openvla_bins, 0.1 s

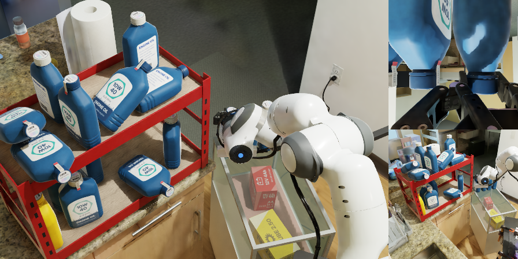R 133 -64 1790, -2 -41 91, -100 0 -2, 39. Camera 1315, 0 -70 -72

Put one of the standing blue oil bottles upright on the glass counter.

128 128 128 128 128 128 1
